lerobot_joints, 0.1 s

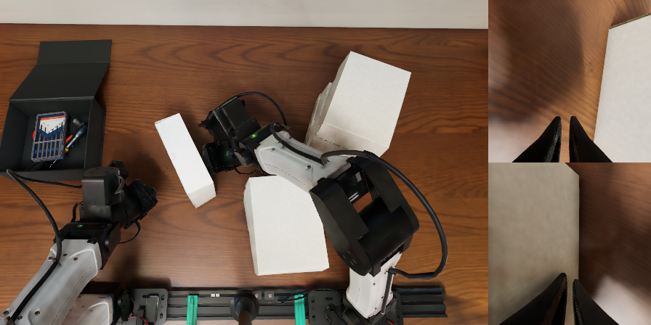R joints 36 118 72 -17 -27 20, 324 83 38, 3 59 -80, 43 -74 -53, 3. L joints -1 65 16 -8 15 -43, 246 208 39, 53 -26 -81, 45 -72 52, 5. Camera 66 13 790, 33 -3 -94, 1 -100 3
{"right_j1.pos": 36.3, "right_j2.pos": 117.9, "right_j3.pos": 71.6, "right_j4.pos": -17.2, "right_j5.pos": -27.4, "right_j6.pos": 20.2, "right_grip.pos": 4, "left_j1.pos": -0.8, "left_j2.pos": 64.9, "left_j3.pos": 15.8, "left_j4.pos": -7.8, "left_j5.pos": 15.4, "left_j6.pos": -43.0, "left_grip.pos": 6}

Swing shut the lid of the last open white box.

{"right_j1.pos": 36.8, "right_j2.pos": 117.9, "right_j3.pos": 71.4, "right_j4.pos": -16.7, "right_j5.pos": -27.2, "right_j6.pos": 20.7, "right_grip.pos": 4, "left_j1.pos": -1.5, "left_j2.pos": 65.3, "left_j3.pos": 16.0, "left_j4.pos": -7.4, "left_j5.pos": 15.0, "left_j6.pos": -43.6, "left_grip.pos": 5}
